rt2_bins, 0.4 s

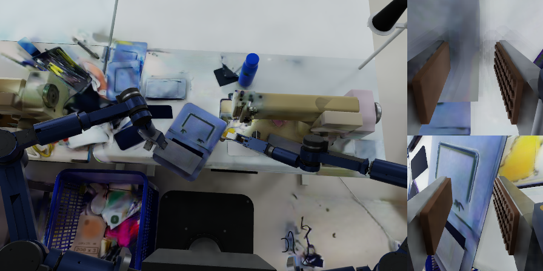R 442 -83 70, 40 70 -59, -8 -62 -78, 30. L 409 220 22, 0 0 -100, 44 90 0, 31. Camera 144 20 1174, 26 1 -97, 5 -100 0

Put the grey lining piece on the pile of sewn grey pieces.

0 128 128 128 128 128 128 148 128 128 127 129 128 129 166
